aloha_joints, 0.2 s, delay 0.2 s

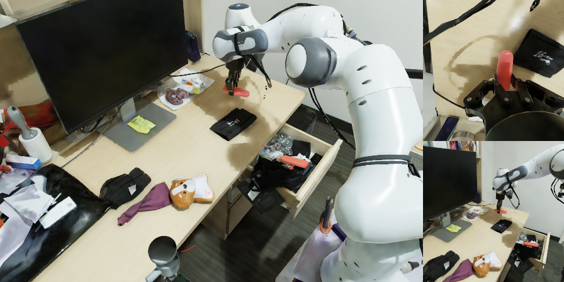R joints -38 61 18 -61 -19 121 -41, 694 -358 65, 2 -2 -100, -38 92 -2, 39. Camera 44 445 830, 48 -50 -72, -72 -69 0
[-0.663, 1.068, 0.317, -1.061, -0.324, 2.118, -0.719, 0.45]

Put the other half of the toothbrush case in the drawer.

[-0.676, 1.029, 0.322, -1.118, -0.312, 2.111, -0.714, 0.00]
